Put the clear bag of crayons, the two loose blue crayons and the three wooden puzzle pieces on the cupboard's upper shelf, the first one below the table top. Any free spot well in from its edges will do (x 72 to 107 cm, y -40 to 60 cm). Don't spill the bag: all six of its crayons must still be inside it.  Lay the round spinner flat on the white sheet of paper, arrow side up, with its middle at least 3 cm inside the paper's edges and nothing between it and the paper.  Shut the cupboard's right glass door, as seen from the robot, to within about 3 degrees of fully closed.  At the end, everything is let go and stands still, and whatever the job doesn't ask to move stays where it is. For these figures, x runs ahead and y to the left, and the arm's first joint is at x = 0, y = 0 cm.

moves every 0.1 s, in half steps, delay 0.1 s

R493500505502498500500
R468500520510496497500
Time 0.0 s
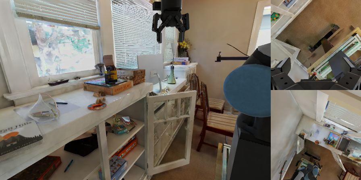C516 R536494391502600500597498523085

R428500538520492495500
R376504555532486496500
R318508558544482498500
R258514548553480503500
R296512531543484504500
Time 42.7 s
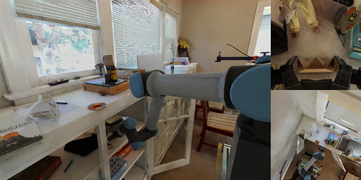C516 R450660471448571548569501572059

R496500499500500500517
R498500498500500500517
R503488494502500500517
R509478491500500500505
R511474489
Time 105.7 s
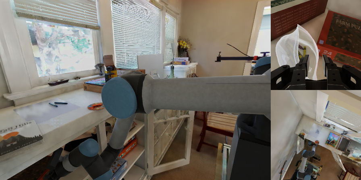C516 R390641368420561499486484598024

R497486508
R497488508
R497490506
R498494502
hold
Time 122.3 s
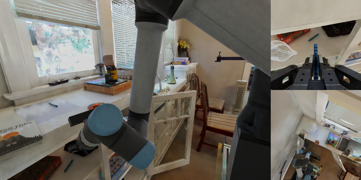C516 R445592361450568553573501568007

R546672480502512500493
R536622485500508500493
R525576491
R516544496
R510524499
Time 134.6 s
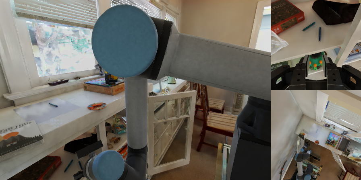C516 R443618364450565557576501565024

R461298507502490502500
R471274508502488502500
R487266506502488502500
R501258504502488500500
R512274500502488500500
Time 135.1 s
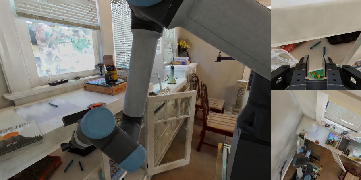C516 R437584364446564555572501570024

R518320500502490500500
R516380500500492500500
R512430500
R508466501
R504486501
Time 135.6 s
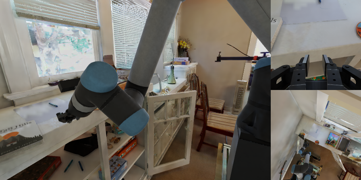C516 R438559364443563553568501573024

R502496502
hold
hold
hold
hold
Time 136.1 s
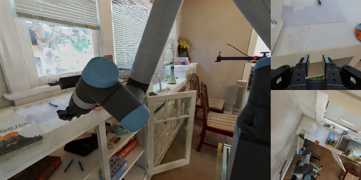C516 R439558364443564552568501573024

hold
R487504508
R450504533500498498500
R400504570497494496500
R350502615497488494500
R309498658495484495500
R342498636497486494500
R334490663497484496500
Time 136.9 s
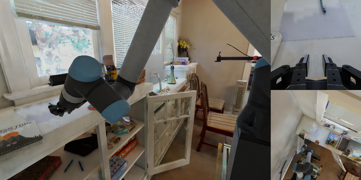C516 R423557376442565549565500576024

R338480683497482496500
R343472700497480496500
R380478661498484498500
R400476648498486498500
R430482614500490500500
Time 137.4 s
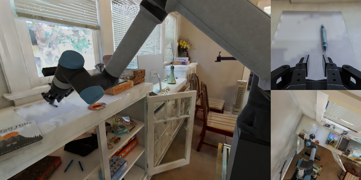C516 R399554402439567543558500581024

R454490579500494500500
R472496548
R485502526
R493504511
R497506504
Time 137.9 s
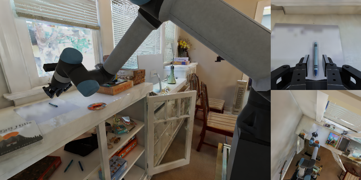C516 R392551414438567541555501583024

R498506500
R500506500
R502504498
hold
hold
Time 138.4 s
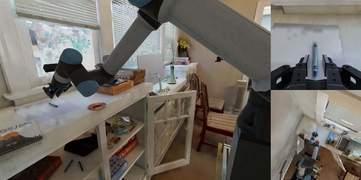C516 R392552414438567541555501583024

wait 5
R498496500
R498496500
R492506503500500498500
R485514508
R481524511497500496500
R478534513497502494500
R476540515495502495500
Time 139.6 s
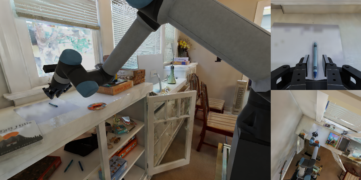C516 R391553415438567541555500583024

R476542515495502495500
R476544515495502495500
R476546517495502495500
R478544517497502494500
R480540515
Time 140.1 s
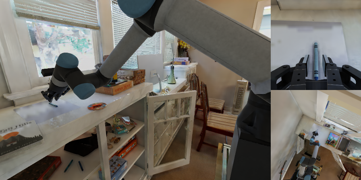C516 R387558417440569540556501583024

R482536514
R487528512
R493522509
R497516506
R499512504
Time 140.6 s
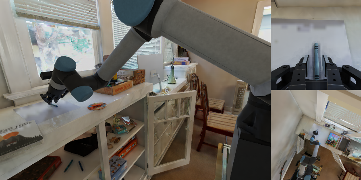C516 R385562418441570540556500583024

R501510504498500498476
R501510504498500498476
R501508504498500498476
R500506502
R500504502500500500485
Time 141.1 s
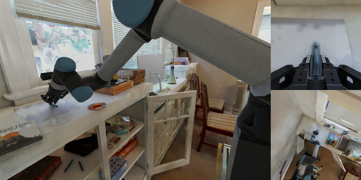C516 R384563419442571540557501582011

R500502500500500500493
R502490500500500500493
R502476500500502502493
R502474500
R504464497502502502493
R505454495504504503493
R505454495504504503493
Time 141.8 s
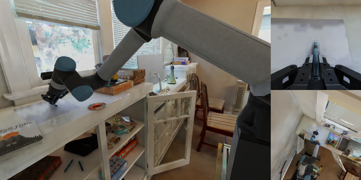C516 R385562419442571540557501582007

R509450491505506505493
R510446487505508507493
R508450487505508507493
R507458489505506507493
R503466492505504505493
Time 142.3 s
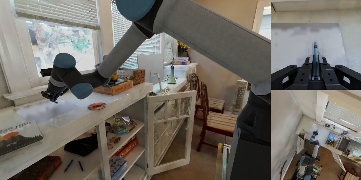C516 R386558418442569543560500580007

R501474492
R499478494
R497480494
R497482494
R497486496
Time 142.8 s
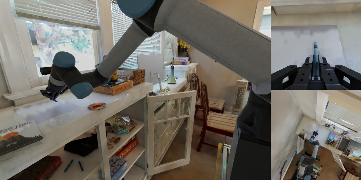C516 R387555418442568545561500579007

R498492498
hold
hold
hold
hold
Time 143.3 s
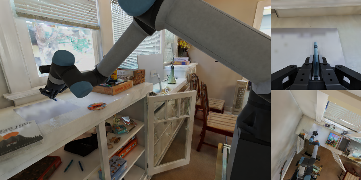C516 R386554417441567545561500579007

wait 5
R502504500
R507506489
R520510455
R544514405498502498493
R575514351
R609512300498506500493
R647510265498506500493
R624504310
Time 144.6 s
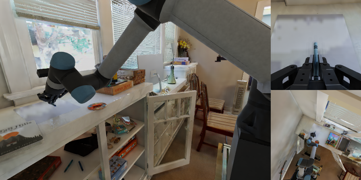C516 R394557402443569545562500579007

R650500303500506502493
R670496304
R640494349
R658492348502504502493
R661488360
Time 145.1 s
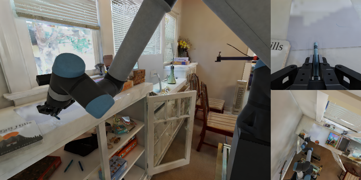C516 R416558372444569546564501577007

R659488372503504504493
R634486398
R594488431
R557488460
R531490478
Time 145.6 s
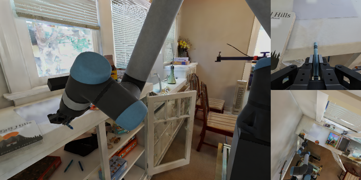C516 R437558356444568548565500576007

R515492488
R507492493
R503492496
R502494498
R502494498
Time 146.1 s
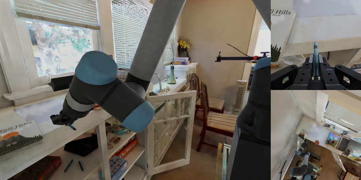C516 R440557354444567548565501576007

hold
hold
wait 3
R496516501
R492554499
R488610498500502500493
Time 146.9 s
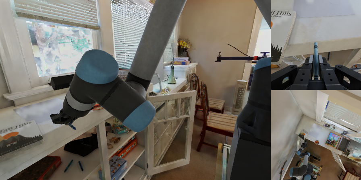C516 R440557353443567548565501576007

R489672493502504500493
R497726490
R512760486502506500493
R517710490
R531708488
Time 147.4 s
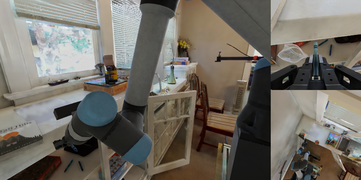C516 R438581352444567549566501575007

R541688489500504500493
R539658491
R531616492
R524574495
R514544496
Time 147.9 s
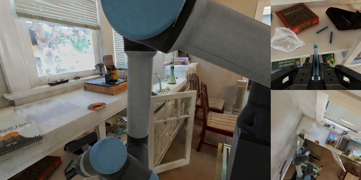C516 R443606351445566550568501573007

R510524499
R506516499
R504512499
R504508499
R502506500
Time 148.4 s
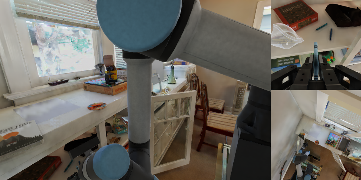C516 R444610351445566551568501573007

hold
hold
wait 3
R491506505
R469526522
R438556548
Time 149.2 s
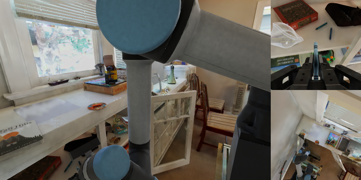C516 R444611351445566551568501573007

R406592583
R380624617498502498493
R366648647
R393622623
R395630639
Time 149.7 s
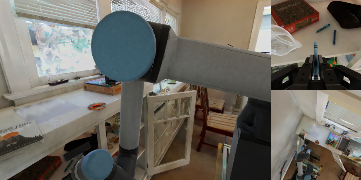C516 R430624363445567551568501573007

R405634650
R408640663
R421636666
R437620651500502498493
R457592619
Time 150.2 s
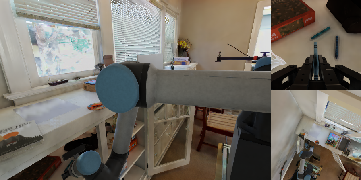C516 R415644385445567550569501573007

R476560580
R488536548
R495520527
R500512514
R501508508
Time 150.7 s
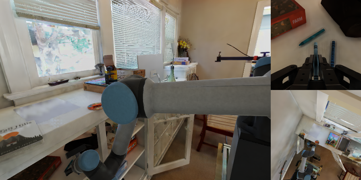C516 R410653397446567551569501572007

R503506506
R503504504
hold
hold
hold
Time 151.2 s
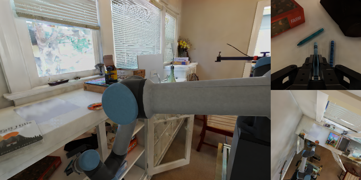C516 R411653397446567551569501572007

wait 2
R493506505498500498493
R485512512495500495493
R484514514495500495493
R480522519495500495493
R480526519495500495493
R484526516
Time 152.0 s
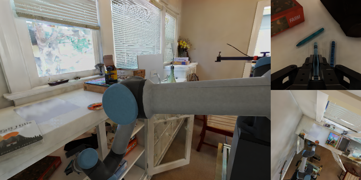C516 R409655399448570550569500572007

R487526512
R491526507
R495518505
R496512503
R498506502500500500514
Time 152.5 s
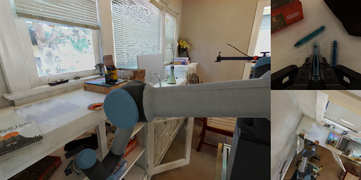C516 R407659401449571549569500572007

R498502500500500500512
R500500500500500500512
R500500500500500500512
R503488496500500500509
R509478493
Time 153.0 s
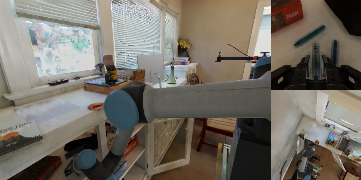C516 R407660401449571549569500572019

R509474491
R509462489
R508456487
R506456487
R508452485501500504515
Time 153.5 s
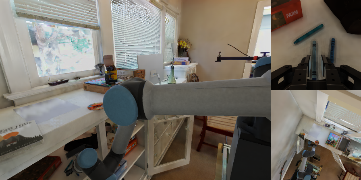C516 R410658400450572548569500572019

R508450483501500504515
R506452485501500504515
R502460488500500502515
R499470492500500502507
R495476495
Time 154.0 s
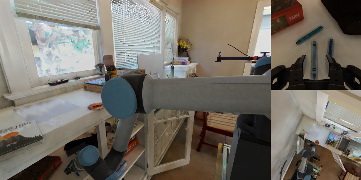C516 R412653398449571548569500572034

R494480497
R494484497
R494484499
R494486499
R496490499
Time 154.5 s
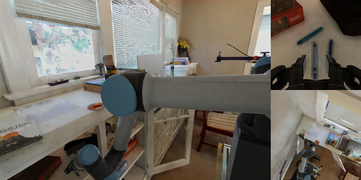C516 R412651397449571548569501572034

R496494499
hold
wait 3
R505502495499498496500
R516500480498490488500
R534496455495478476500
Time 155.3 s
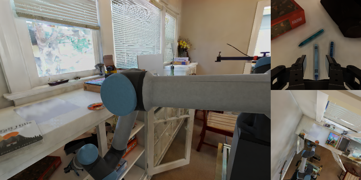C516 R411650397449571548569501572034

R559490424489466465500
R589482392484452454500
R620472365479442444500
R651462343474436441500
R675450330470432441500
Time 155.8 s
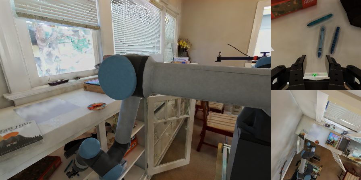C516 R420648385456582535554493584034

R691444328468434444500
R652454367474450459500
R647454378477456465500
R630456396478464473500
R608464415483470478500
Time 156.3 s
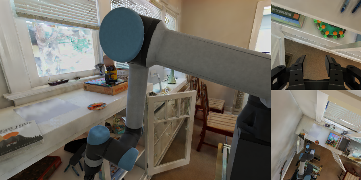C516 R444641363472595511525496597034

R577474440488480483500
R550484463493486491500
R528492480495492495500
R515498490
R507500493
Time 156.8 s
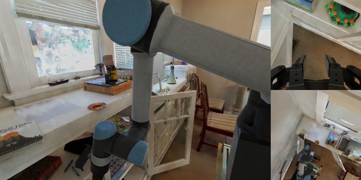C516 R455637355478598503514500599034

R505500495
hold
hold
hold
hold
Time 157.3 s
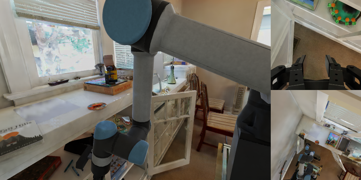C516 R456637354479598502513501599034

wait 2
R495490507
R484458516500494498500
R472412532502486498500
R464356547501474496500
R463304559501466496500
R471260568501458496500
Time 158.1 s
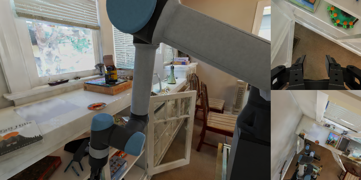C516 R453628357480598501508500600034

R481302555499466496500
R497284553499462496500
R512276549499460496500
R528262547499458496500
R541266539500458498500
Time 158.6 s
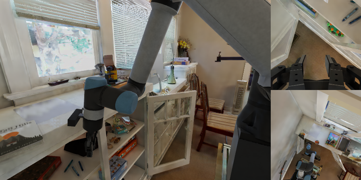C516 R450595365482598498488500599034

R546292530500464498500
R543342521500472498500
R532396512500482500500
R519440508500490500500
R511470505
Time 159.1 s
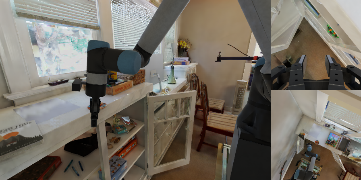C516 R456567370484598495471500596034

R506488503
R504496501
hold
hold
hold
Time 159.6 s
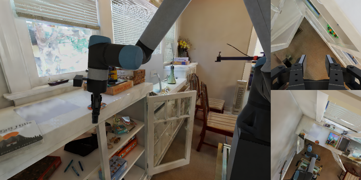C516 R457564370484598494469500595034

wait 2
R490496519502496498500
R472486566505490493500
R452468629508482487500
R438450692511474478500
R440436732513468474500
R455446692509472477500
R470446684507474479500
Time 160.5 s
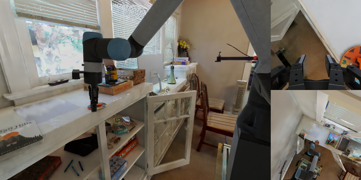C516 R450558390491600498460499592034

R482456643504478481500
R489470602502484488500
R494482565501490492500
R496494535501494496500
R498500518
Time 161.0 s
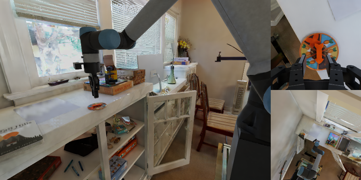C516 R447551410499600499451500587034

R499504508
R499506504
R498506502
R500504502
R500502500
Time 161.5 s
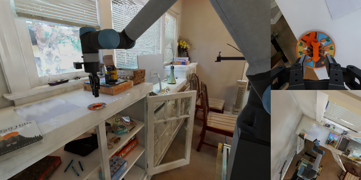C516 R447551411500600500450500587034

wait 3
R500512498
R500524498
R500530500
R500540500
R500544500500502500500
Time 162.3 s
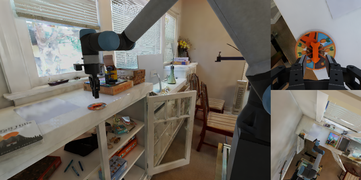C516 R447554412500600500450500587034

R500542498
R502546498
R502546498
R502540498
R502536498
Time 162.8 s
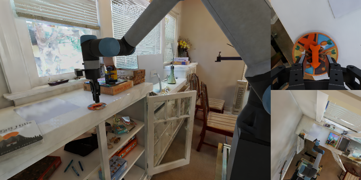C516 R447560412500600500451500587034

R502532498
R500522498
R500516498
R500510498
R502506498
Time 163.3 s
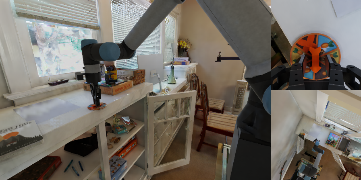C516 R447564412500600500451500587034

R502504498500500500466
R502502498500500500466
R502502498500500500466
hold
R500500500500500500475
